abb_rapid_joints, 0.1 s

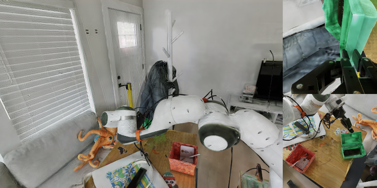R joints 15 48 -10 -62 -49 90 42, 725 -117 108, -10 -85 -51, 38 44 -81, 14. Camera 281 572 635, 49 -79 -37, -86 -51 -6
MoveAbsJ [14.6,47.9,-10.1,-62.2,-49.5,90.2,41.6], vmax, fine, tool0;
g_MoveTo 14.3;

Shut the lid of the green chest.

MoveAbsJ [12.1,38.4,-9.0,-71.8,-44.8,98.7,45.2], vmax, fine, tool0;
g_MoveTo 0.1;
